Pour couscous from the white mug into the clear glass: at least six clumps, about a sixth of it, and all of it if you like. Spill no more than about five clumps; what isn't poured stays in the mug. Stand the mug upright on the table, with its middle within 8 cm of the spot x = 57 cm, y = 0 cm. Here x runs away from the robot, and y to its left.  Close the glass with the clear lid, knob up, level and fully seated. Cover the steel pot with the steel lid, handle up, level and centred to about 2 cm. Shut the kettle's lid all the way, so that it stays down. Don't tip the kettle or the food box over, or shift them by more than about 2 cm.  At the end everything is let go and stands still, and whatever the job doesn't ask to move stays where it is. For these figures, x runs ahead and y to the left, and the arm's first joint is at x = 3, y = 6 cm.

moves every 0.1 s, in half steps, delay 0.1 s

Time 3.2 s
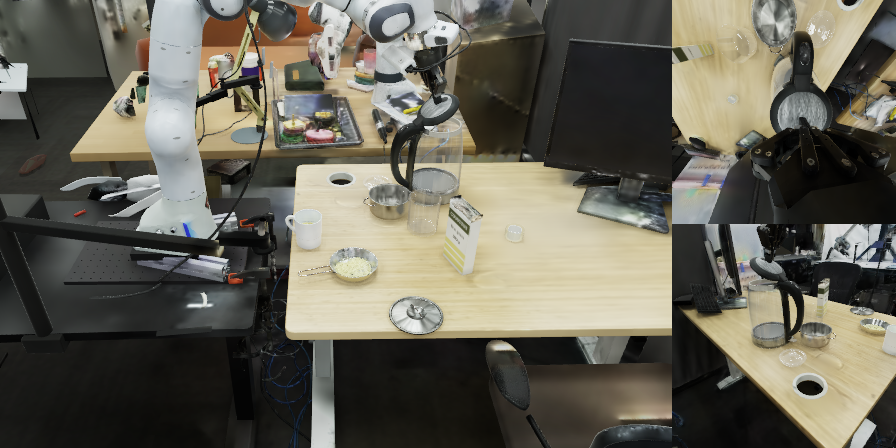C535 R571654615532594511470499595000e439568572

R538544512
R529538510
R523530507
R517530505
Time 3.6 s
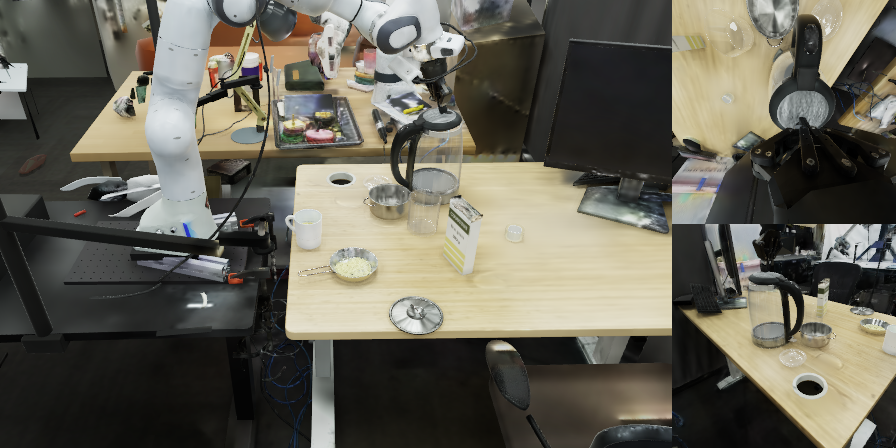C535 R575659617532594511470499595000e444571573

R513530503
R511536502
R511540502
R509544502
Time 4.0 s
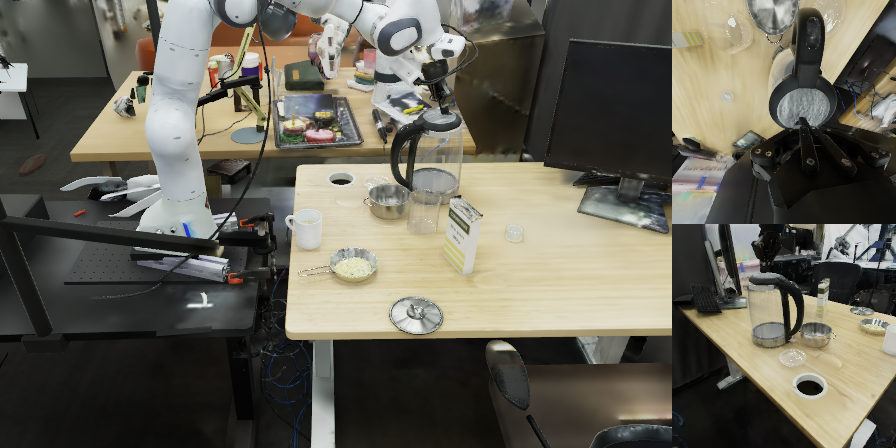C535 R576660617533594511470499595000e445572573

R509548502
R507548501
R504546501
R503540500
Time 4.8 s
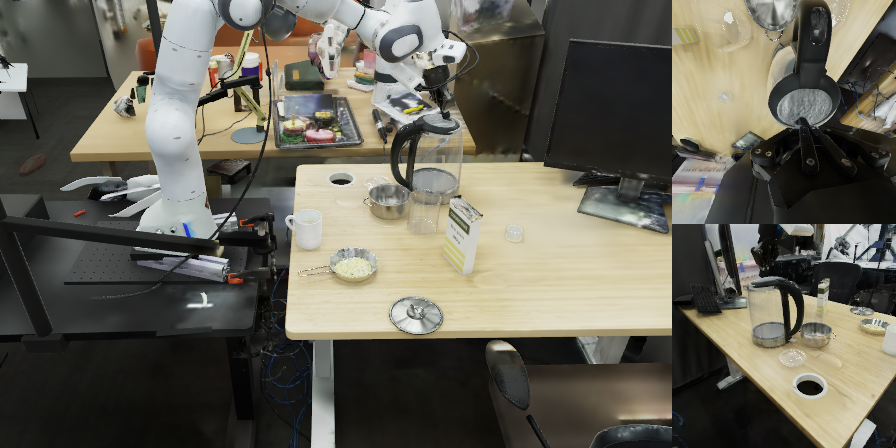C535 R577663617534593511470499595000e446573574

R498524499
R498524499
R498524499
R498524499
R498524499
R498524499
R498524499
R498524499
R498524499
R498496499
R498468499
R492446466500512503530
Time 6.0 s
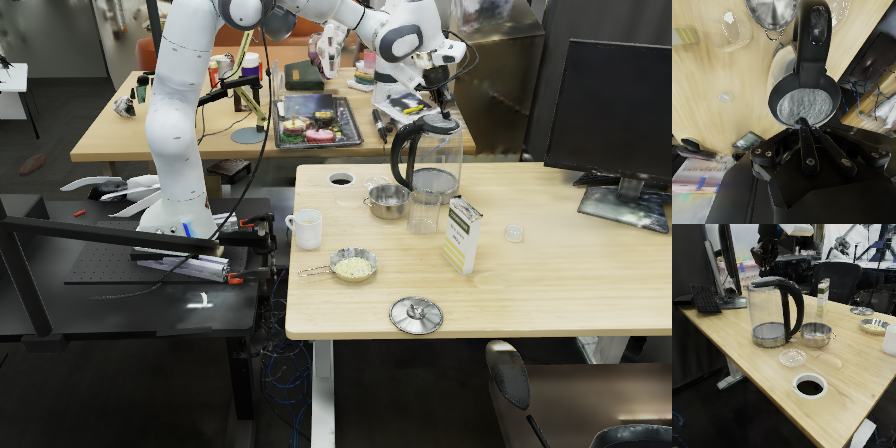C535 R577663617534594511470500595000e446573573

R486424434500520503530
R479438409500526503528
R469460396499530504518
R461486396500530506510
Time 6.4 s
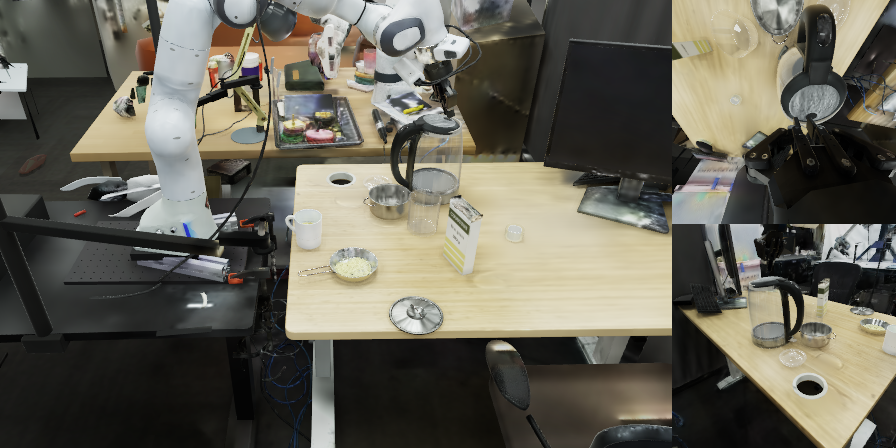C535 R577658606534594507483499599029e444571572

R459500419500524506500
R460504422502522504500
R459504419502524501500
R460504409502526501500
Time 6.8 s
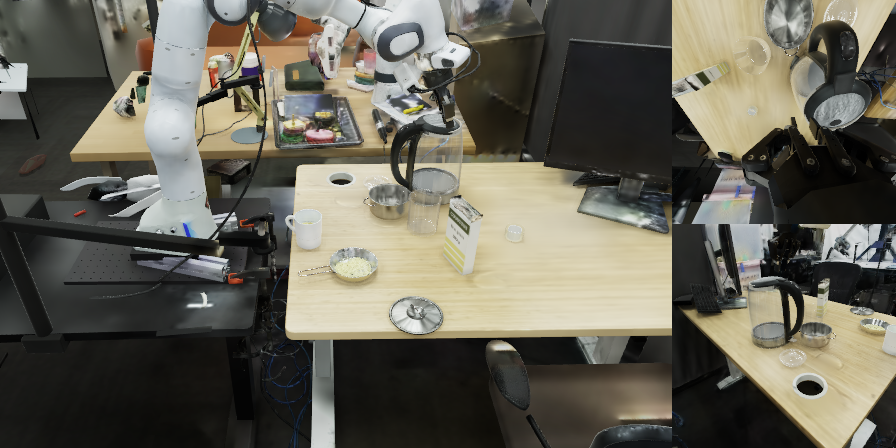C535 R574661596531595503494499600030e442570570

R465498424501522498500
R467498423501522498500
R467498420501524498500
R466502411501526498500
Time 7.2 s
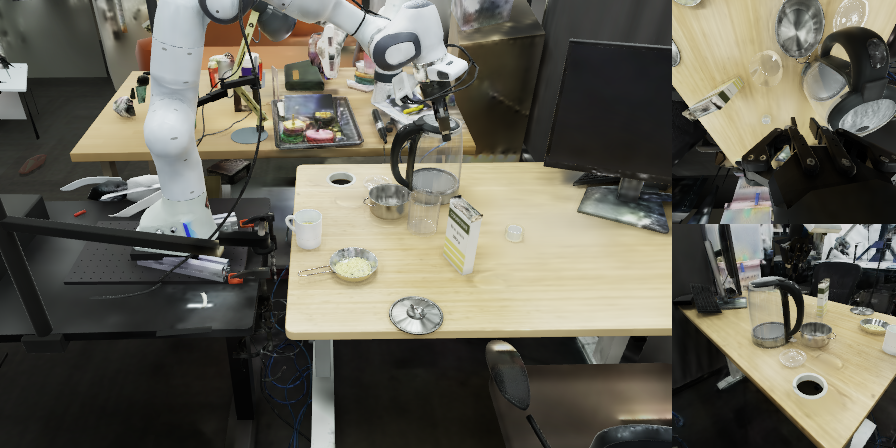C535 R571665584530595500506498600030e440568568

R470496425500522497500
R470498423500522497500
R468498421500524497500
R468502413501526498500
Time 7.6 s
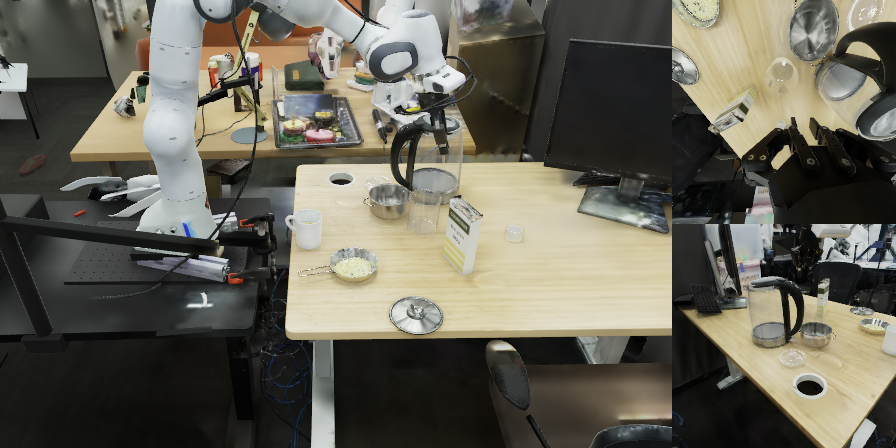C535 R569668573528596496518498598030e439568566

R470496428501522498500
R470498425503522497500
R470498423503524497500
R469502414501526498500
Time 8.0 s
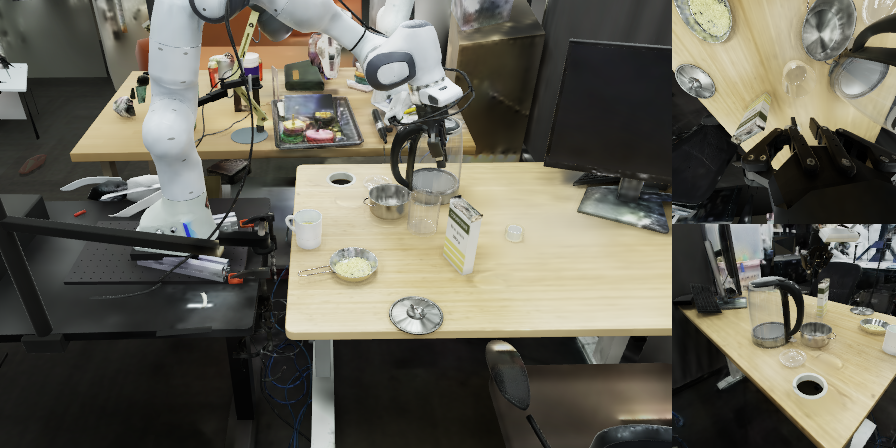C535 R566672561527596494530498595030e438567564

R471496430500520497500
R473498428500522497500
R473500425500524497500
R471502415501526498500
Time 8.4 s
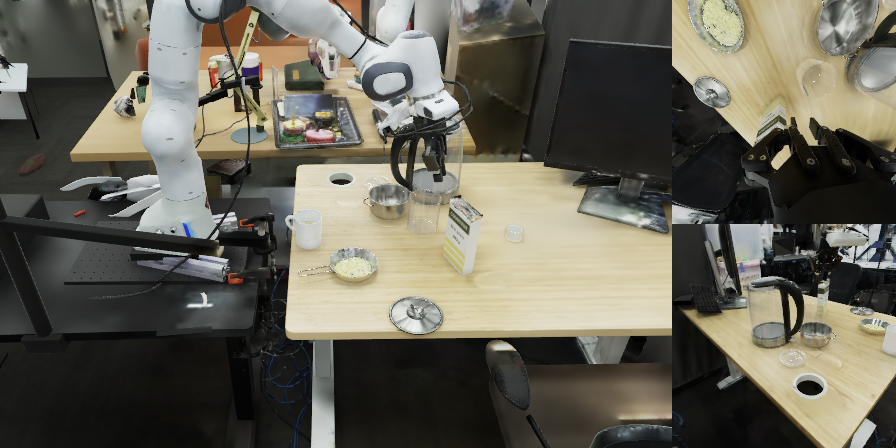C535 R563675550525596490541499591030e438567562

R474498429503520497500
R477500426503522497500
R478504425503524497500
R476510418501528498500
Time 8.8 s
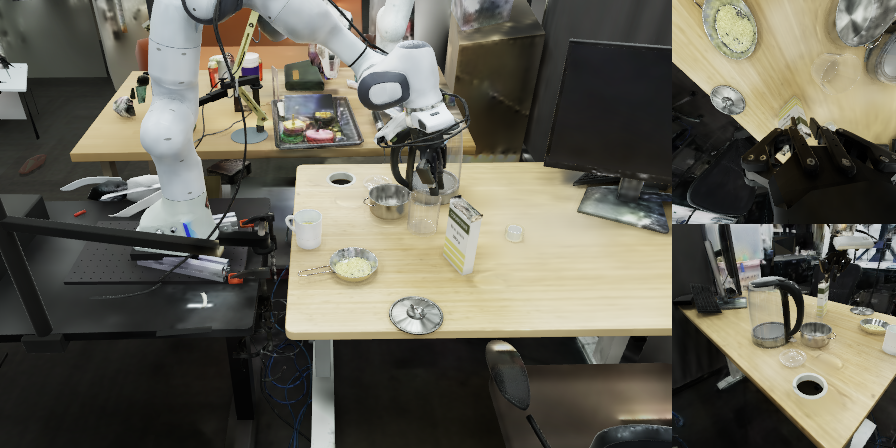C535 R560678538522597488551499586030e438567560

R482506433501522498500
R484510430501522498500
R485512426501524498500
R485514415501526498500
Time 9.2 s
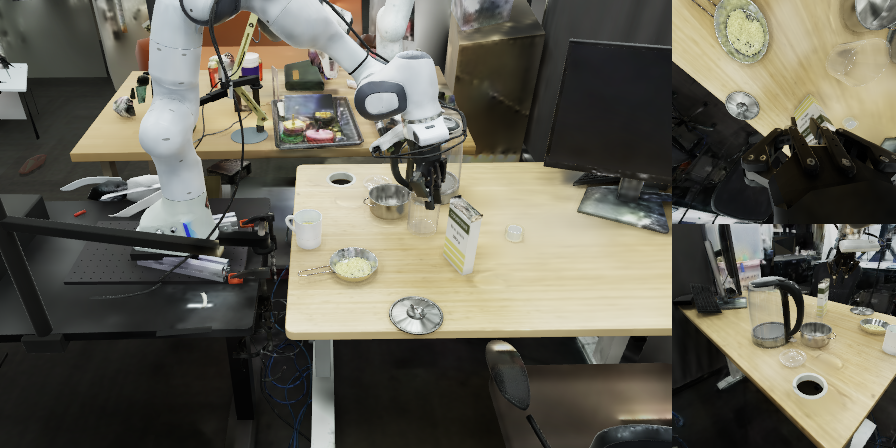C535 R557681527520597486561499579030e439568558

R488510428500522497500
R490510427501522496500
R490510424503524497500
R489512416501526498500
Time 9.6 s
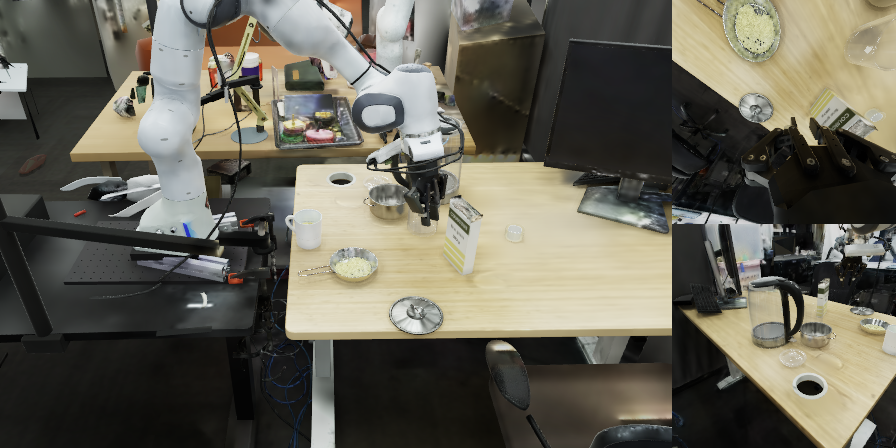C535 R553685514516597483571500570030e441569556

R493506430503522497500
R497508428503524497500
R498508426503526497500
R497512415504528498500
